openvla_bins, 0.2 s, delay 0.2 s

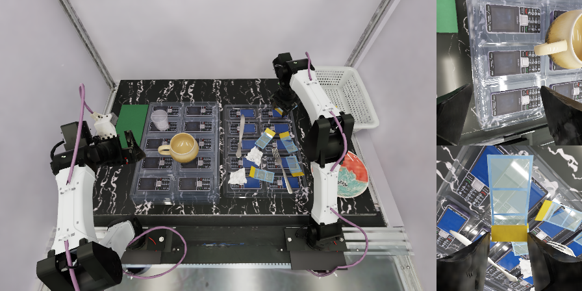R 253 -143 922, 26 23 94, 64 69 -35, 43. L -293 32 772, 28 -20 94, 94 -13 -31, 84. Camera 856, -2 -51 -86

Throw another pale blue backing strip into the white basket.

149 120 126 136 131 118 117 128 128 128 128 128 128 255
